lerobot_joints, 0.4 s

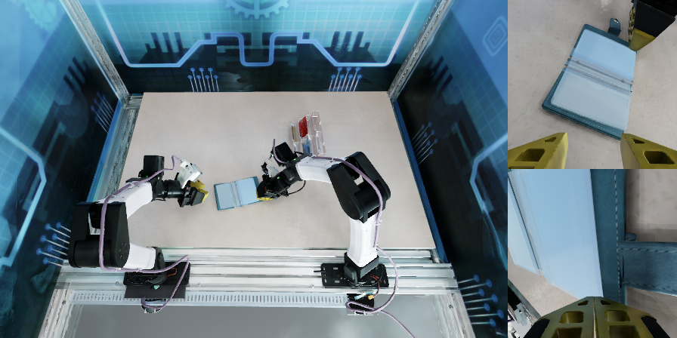R joints 32 113 62 -23 -39 28, 260 -13 19, -17 64 -75, 11 -74 -66, 0. L joints 0 81 33 -18 52 41, 258 177 78, 25 -78 -58, -83 -48 28, 37. Camera -159 -6 953, 50 1 -87, 1 -100 -1
{"right_j1.pos": 32.4, "right_j2.pos": 112.8, "right_j3.pos": 61.6, "right_j4.pos": -23.3, "right_j5.pos": -38.7, "right_j6.pos": 28.0, "right_grip.pos": 0, "left_j1.pos": 0.4, "left_j2.pos": 80.8, "left_j3.pos": 32.8, "left_j4.pos": -18.3, "left_j5.pos": 51.6, "left_j6.pos": 40.7, "left_grip.pos": 39}

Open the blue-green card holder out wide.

{"right_j1.pos": 30.3, "right_j2.pos": 111.5, "right_j3.pos": 60.0, "right_j4.pos": -22.5, "right_j5.pos": -39.6, "right_j6.pos": 25.0, "right_grip.pos": 0, "left_j1.pos": -4.8, "left_j2.pos": 82.0, "left_j3.pos": 33.7, "left_j4.pos": -15.2, "left_j5.pos": 44.2, "left_j6.pos": 15.8, "left_grip.pos": 38}
